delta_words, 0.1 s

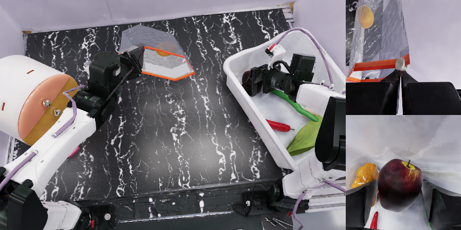R 283 792 427, -53 59 61, 84 25 49, 83. L -107 585 419, 14 39 91, -32 -85 42, 1. Camera 825, -1 94 35, 100 1 0

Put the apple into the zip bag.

R right 1 up 4 away 3 tipaway 1 open 1 L close 1
